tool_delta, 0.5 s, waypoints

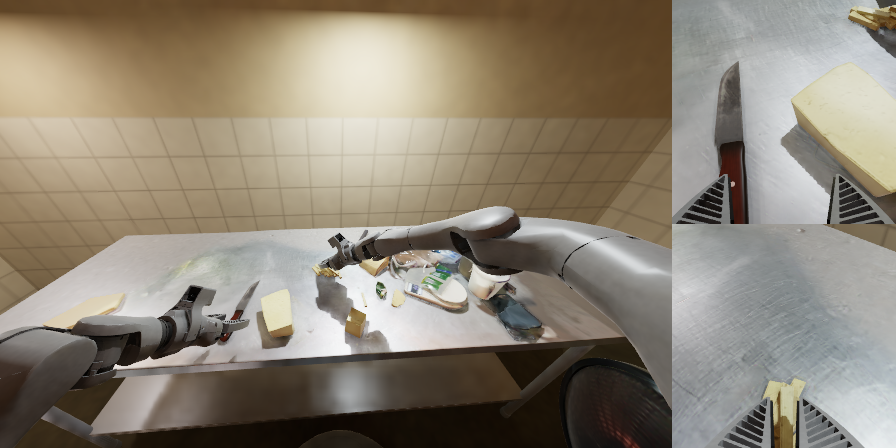R -62 608 679, -58 67 47, 63 0 78, 17. L -316 563 372, 13 77 63, 98 1 -21, 74. Base. Camera 658, 0 50 86, 100 0 0

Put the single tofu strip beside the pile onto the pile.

R430517382468486453501 L525665535465473531501 B500500501
